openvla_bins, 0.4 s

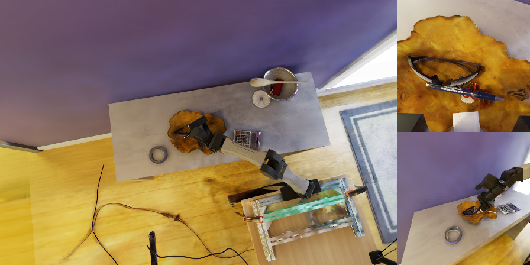R 21 34 1305, -30 -25 92, 84 -53 13, 33. Camera 1360, 0 -19 -98

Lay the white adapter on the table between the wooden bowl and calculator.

128 127 126 127 127 128 80
